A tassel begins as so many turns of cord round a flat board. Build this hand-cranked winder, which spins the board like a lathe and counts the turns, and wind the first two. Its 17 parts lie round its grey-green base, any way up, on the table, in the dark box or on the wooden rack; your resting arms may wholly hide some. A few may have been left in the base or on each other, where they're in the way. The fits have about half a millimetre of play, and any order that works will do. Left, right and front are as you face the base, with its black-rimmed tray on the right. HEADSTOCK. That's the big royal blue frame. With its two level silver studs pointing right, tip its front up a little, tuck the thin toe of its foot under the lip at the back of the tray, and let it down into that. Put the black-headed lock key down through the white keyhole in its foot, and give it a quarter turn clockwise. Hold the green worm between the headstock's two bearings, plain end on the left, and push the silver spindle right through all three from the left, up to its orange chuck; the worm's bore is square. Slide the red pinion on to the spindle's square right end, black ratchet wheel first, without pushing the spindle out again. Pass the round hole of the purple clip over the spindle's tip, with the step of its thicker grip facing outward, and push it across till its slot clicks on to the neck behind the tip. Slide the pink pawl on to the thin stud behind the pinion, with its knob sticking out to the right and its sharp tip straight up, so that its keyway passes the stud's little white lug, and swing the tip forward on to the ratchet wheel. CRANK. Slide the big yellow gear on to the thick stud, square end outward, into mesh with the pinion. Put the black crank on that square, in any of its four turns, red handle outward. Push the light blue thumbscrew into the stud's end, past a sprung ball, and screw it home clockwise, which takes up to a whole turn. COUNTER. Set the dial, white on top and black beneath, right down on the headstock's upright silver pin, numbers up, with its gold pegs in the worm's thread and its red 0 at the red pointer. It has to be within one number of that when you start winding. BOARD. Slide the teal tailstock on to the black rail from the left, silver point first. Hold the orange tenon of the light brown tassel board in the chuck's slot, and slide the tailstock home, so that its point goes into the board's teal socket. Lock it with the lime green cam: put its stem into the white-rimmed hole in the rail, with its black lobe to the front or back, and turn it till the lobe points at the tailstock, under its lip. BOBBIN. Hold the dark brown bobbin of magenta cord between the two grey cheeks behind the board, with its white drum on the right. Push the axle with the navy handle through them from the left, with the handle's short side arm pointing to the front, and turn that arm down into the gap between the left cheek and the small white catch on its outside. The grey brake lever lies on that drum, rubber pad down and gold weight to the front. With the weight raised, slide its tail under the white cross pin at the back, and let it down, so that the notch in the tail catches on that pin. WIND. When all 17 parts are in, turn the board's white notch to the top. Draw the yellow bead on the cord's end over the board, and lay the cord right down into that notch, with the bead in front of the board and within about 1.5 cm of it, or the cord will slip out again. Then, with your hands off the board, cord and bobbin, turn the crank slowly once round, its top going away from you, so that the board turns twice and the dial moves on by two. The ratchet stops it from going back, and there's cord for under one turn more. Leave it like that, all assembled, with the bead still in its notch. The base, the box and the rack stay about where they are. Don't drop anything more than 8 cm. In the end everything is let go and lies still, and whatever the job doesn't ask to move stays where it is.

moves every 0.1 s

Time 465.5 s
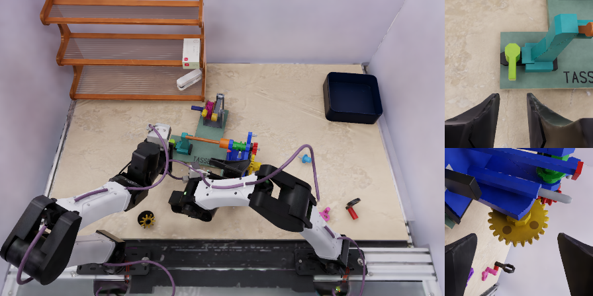C561 R522722349543535583508406534089 L461726367519551584598499479032

R505500498498500497500
R505500498499500497500
R504499499
R502499499
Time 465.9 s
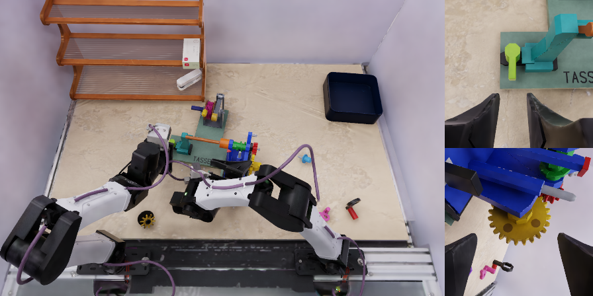C561 R523722348544535583506407536089 L461726367519551584598499479032

hold
hold
hold
hold
R497488494500500501500
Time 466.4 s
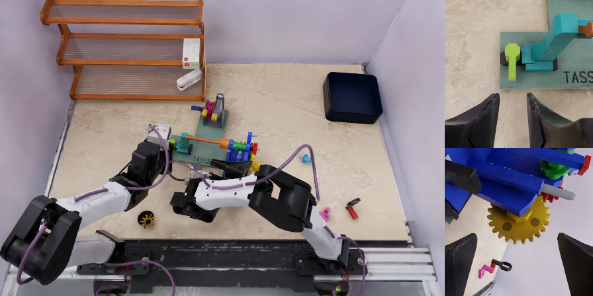C561 R523722348544534583505407536089 L461726367519551584598499479032

R494476488499501501500
R495472483491493497500
R495472483483486495500
R508487478473477491490
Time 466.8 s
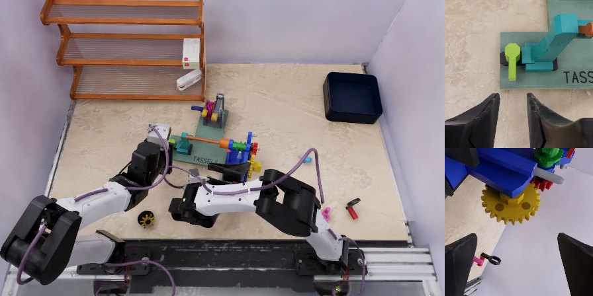C561 R523716343541539583496410544088 L461726367519551584598499479032

R515501474466472490490
R518515470462469489485
R515523468460467488492
R513526468460466488486
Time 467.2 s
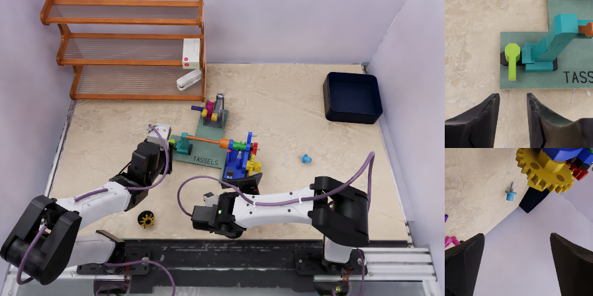C561 R534717333527562574470433568072 L461726367519551584598499479032

R513526467460465489491
R512525466461465490486
R512524464461465490491
R514524463461465490486
